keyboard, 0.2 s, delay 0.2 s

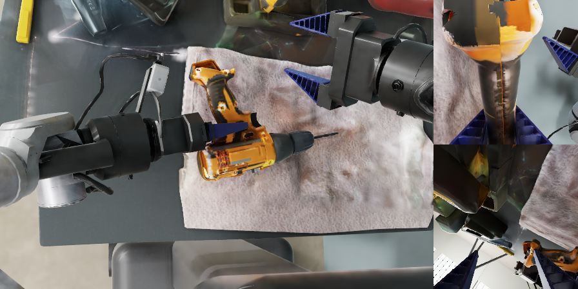R 251 710 196, -52 75 41, 3 50 -87, 68. L 184 786 89, 95 20 24, 21 -98 -3, 27. Camera 846, 19 98 7, 98 -19 0

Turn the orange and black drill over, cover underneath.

L> f1 x27
